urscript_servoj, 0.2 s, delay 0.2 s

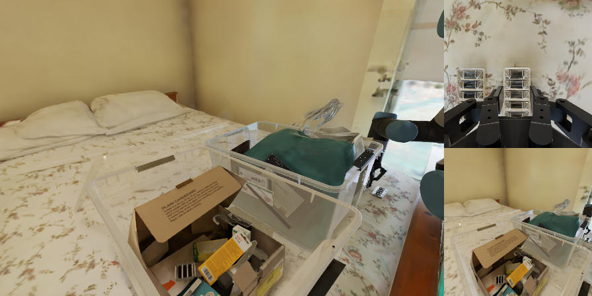R joints -233 -67 130 -142 -83 216, 367 -216 27, -2 22 -98, 100 0 -2, 35. Camera 187 765 561, 68 -60 -42, -67 -74 -1
servoj([-4.0653, -1.1781, 2.2715, -2.4734, -1.4566, 3.7768])
rq_move(151)

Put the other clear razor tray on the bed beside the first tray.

servoj([-4.0652, -1.1771, 2.2715, -2.4724, -1.4566, 3.7768])
rq_move(240)
